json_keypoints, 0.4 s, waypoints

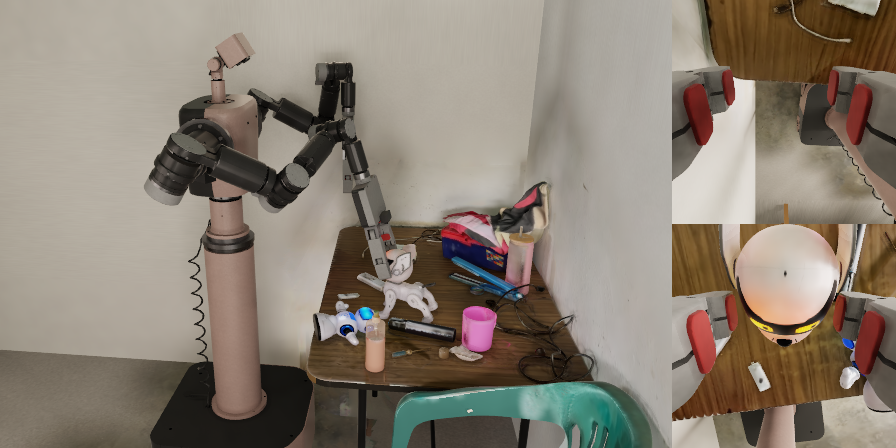R 510 -128 144, 30 -3 -95, -19 -98 -3, 106. L 342 422 218, 0 -1 -100, 4 -100 2, 104. Camera 529 -1776 875, -10 93 -34, 99 10 0
{"right": {"points": [474.6, -124.9, 258.7, 522.5, -66.1, 146.4, 498.2, -189.7, 142.1]}, "left": {"points": [341.9, 423.3, 338.3, 344.6, 359.4, 219.3, 340.2, 483.6, 217.4]}}

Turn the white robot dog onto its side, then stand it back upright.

{"right": {"points": [481.0, -128.0, 240.6, 528.8, -69.3, 128.2, 504.5, -192.9, 124.0]}, "left": {"points": [341.0, 425.8, 337.3, 343.8, 361.2, 218.2, 339.0, 487.1, 216.5]}}
